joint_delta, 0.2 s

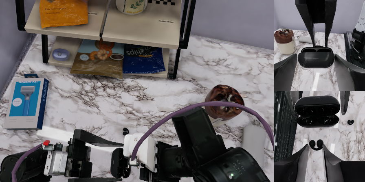R joints 39 89 86 -61 -40 -51, 203 -19 215, -18 71 -68, 98 19 -6, 26. L joints -29 69 12 80 47 -17, 193 52 230, 20 -94 26, -98 -21 0, 69. Camera 156 -5 777, 38 10 -92, 25 -97 0

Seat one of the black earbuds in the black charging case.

R531537646376542535495 L491502504489500504459
